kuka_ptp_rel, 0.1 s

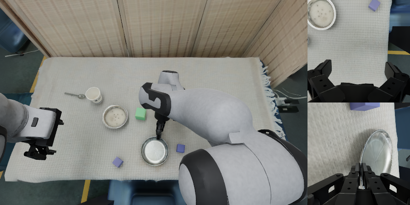R joints 2 37 14 -110 7 107 67, 421 -83 38, -65 8 -75, -74 16 66, 4. L joints 1 -41 0 -153 0 113 45, 332 256 318, 2 -1 -100, -100 -2 -2, 85. Camera 240 -74 858, 40 3 -91, 7 -100 0

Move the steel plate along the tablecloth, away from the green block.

R: PTP_REL {A1 0.05, A2 0.14, A3 -0.06, A4 0.01, A5 -0.02, A6 0.01, A7 0.08}
R: GRIP(0.0)
